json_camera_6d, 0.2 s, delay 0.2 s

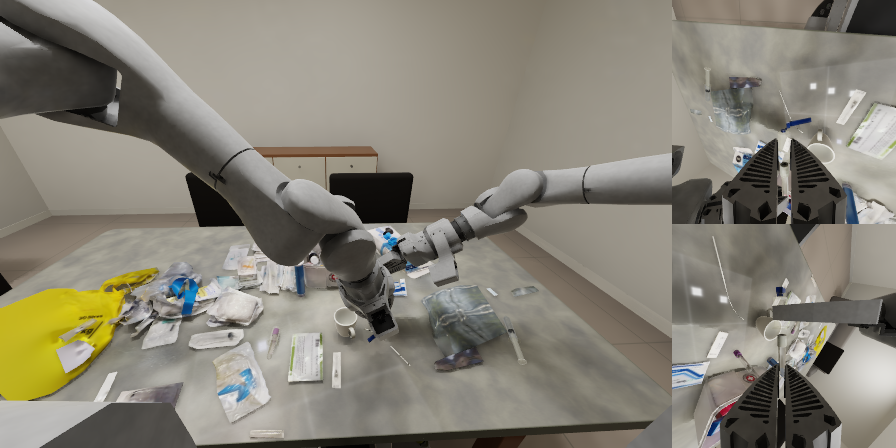R 78 133 637, -81 48 34, -54 -40 -74, 10. L 99 205 575, 28 57 78, -91 42 1, 22. Base. Camera 574, 0 -89 -46
{"right": {"position": [0.078, 0.133, 0.637], "rotation": [0.213, 0.781, -0.587, -0.543, -0.405, -0.735], "gripper": 0.010}, "left": {"position": [0.099, 0.205, 0.575], "rotation": [0.324, 0.707, -0.629, -0.905, 0.425, 0.011], "gripper": 0.022}, "base": [0.000, 0.000, 0.000]}

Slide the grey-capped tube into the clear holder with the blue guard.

{"right": {"position": [0.082, 0.138, 0.636], "rotation": [0.214, 0.781, -0.587, -0.545, -0.403, -0.735], "gripper": 0.001}, "left": {"position": [0.099, 0.205, 0.575], "rotation": [0.323, 0.707, -0.629, -0.905, 0.425, 0.013], "gripper": 0.012}, "base": [0.000, 0.000, 0.000]}
